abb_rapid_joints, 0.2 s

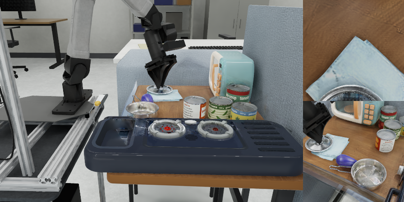R joints 37 102 61 -43 27 75, 276 157 29, 34 -31 -89, -64 -77 2, 14. Camera 307 -750 329, -6 93 -37, 100 7 0
MoveAbsJ [36.8,102.4,61.5,-43.2,27.3,74.9], vmax, fine, tool0;
g_MoveTo 13.8;

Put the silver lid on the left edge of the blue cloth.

MoveAbsJ [36.9,102.4,61.4,-43.0,27.4,75.1], vmax, fine, tool0;
g_MoveTo 0.0;
